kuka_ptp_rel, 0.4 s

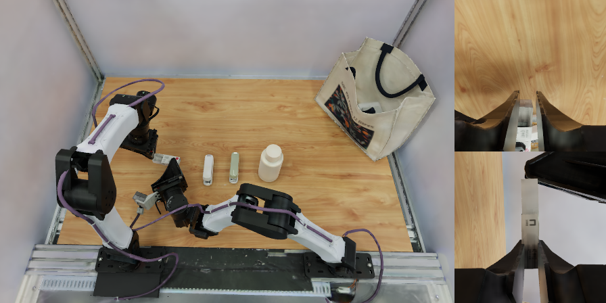R joints 77 140 80 59 49 -90, 276 199 114, 89 46 -2, 1 3 100, 15. L joints -8 97 78 -68 -15 -88, 309 275 122, 6 25 -97, 99 -16 2, 18. Camera -174 10 970, 50 2 -86, 2 -100 -1

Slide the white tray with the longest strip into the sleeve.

R: GRIP(11.7)
L: PTP_REL {A1 2.23, A2 0.16, A3 -0.02, A4 -0.57, A5 3.02, A6 4.06}
L: GRIP(16.5)
